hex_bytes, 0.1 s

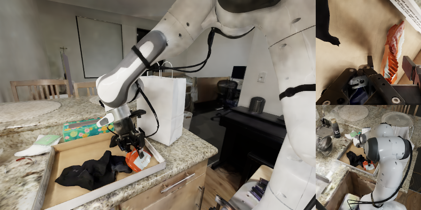R -77 366 443, 38 91 -18, 83 -42 -37, 50. Camera 401, 1 30 95, 100 -4 0

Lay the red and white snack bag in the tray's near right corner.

8028017438008008006E9
